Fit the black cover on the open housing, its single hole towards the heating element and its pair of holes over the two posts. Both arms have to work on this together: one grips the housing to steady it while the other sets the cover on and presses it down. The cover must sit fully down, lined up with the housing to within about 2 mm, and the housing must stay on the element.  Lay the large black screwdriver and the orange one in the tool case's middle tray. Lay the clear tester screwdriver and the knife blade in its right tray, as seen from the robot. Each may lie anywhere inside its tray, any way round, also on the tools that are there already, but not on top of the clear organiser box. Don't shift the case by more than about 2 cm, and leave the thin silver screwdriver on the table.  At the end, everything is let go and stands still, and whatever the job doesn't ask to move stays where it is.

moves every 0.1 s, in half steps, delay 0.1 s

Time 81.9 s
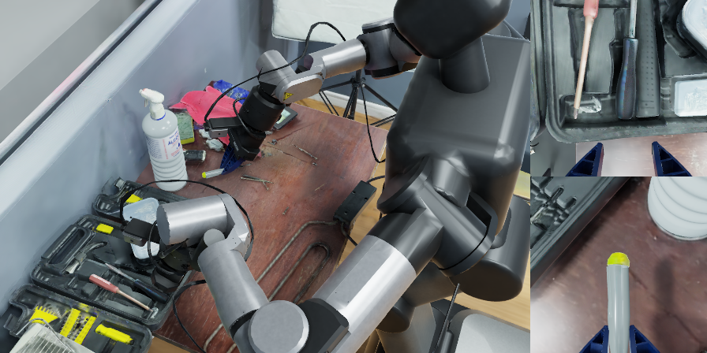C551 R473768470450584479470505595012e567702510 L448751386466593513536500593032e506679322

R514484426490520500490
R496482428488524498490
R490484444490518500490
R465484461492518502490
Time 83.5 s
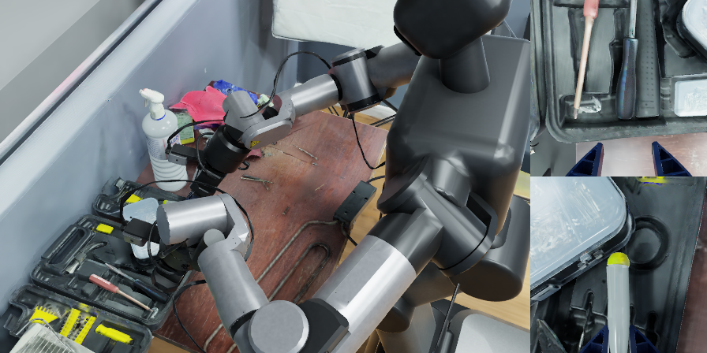C551 R450772447445582486513524596012e549702482 L448751386466593513536500593032e506679322

R500514502e494488506
R498502508
R496498504500500500514
R498498502500500500511
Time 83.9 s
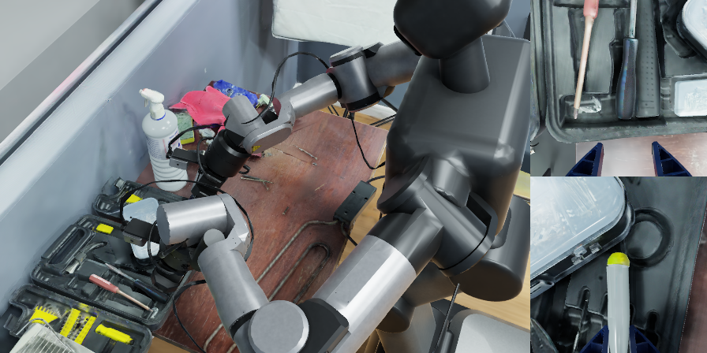C551 R451774446445582487512524596013e548701482 L448751386466593513536500593032e506679322

R498498500500500500508
hold
hold
hold
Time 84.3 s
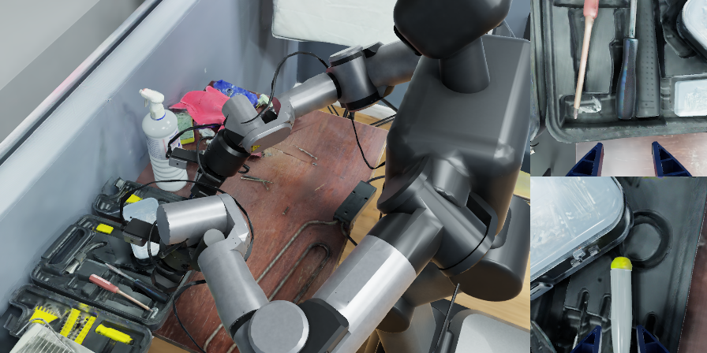C551 R450774447445582487512524596022e548700483 L448751386466593513536500593032e506679322

R512454502
R526408505
R528384509
R530384509
R516428507
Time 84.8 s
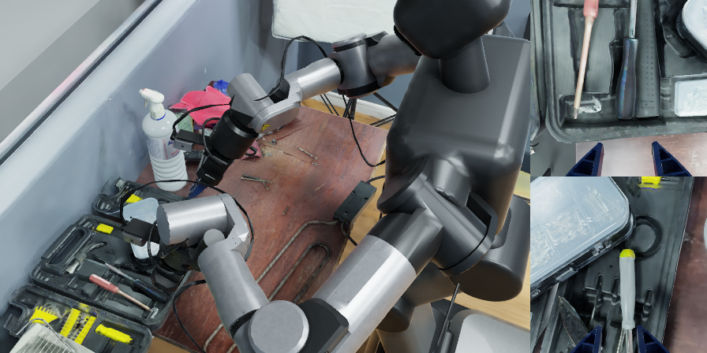C551 R455760448446583487513524596022e549698490 L448751386466593513536500593032e506679322

R502472502
hold
hold
hold
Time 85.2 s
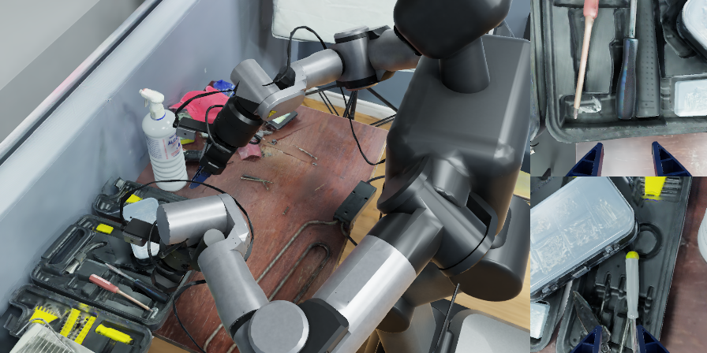C551 R457751448445582486512524596022e550696494 L448751386466593513536500593032e506679322

hold
hold
hold
hold
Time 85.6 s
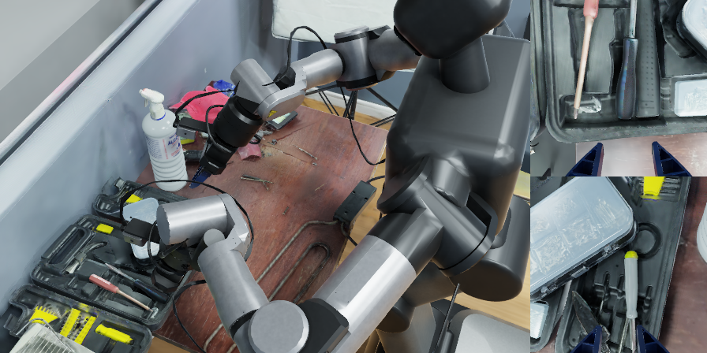C551 R457751448445582487512524596022e550696494 L448751386466593513536500593032e506679322

hold
hold
hold
hold
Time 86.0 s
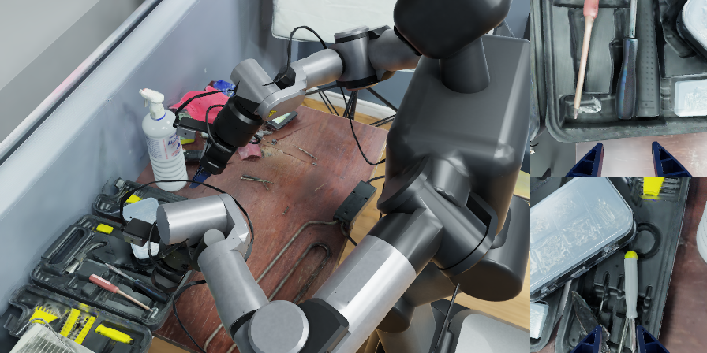C551 R457751448445582487512524596022e550696494 L448751386466593513536500593032e506679322

hold
hold
hold
hold
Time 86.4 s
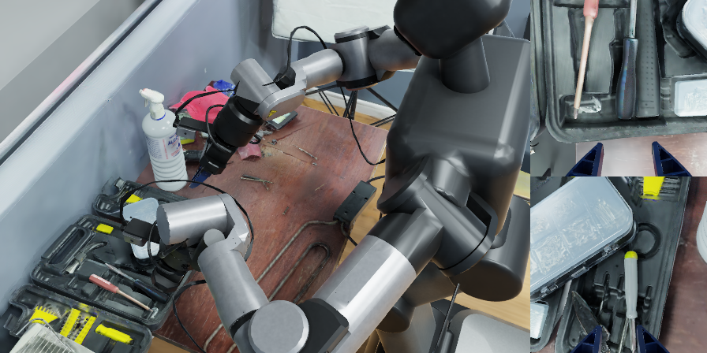C551 R457751448445582487512524596022e550696494 L448751386466593513536500593032e506679322

done
